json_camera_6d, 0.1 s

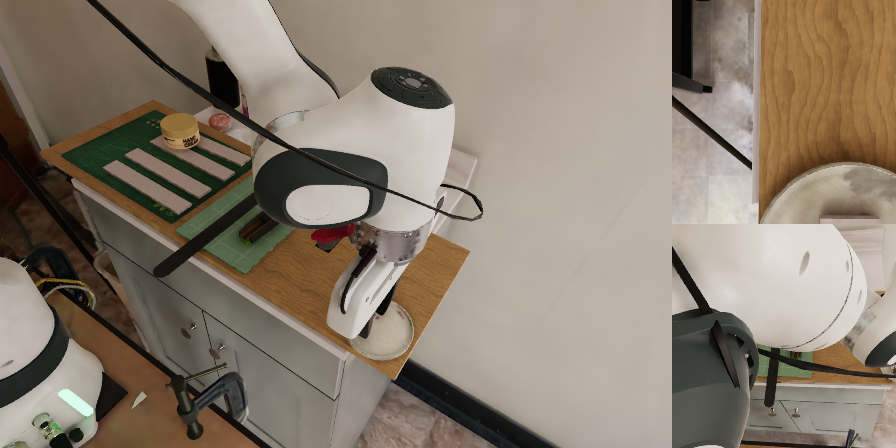R 51 126 587, -7 71 70, 55 -56 62, 40. Camera 533, 7 -71 -70
{"arm": {"position": [0.051, 0.126, 0.587], "rotation": [-0.834, -0.426, 0.349, 0.547, -0.560, 0.623], "gripper": 0.040}}

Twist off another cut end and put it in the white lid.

{"arm": {"position": [0.041, 0.100, 0.579], "rotation": [-0.834, -0.427, 0.348, 0.547, -0.560, 0.623], "gripper": 0.040}}
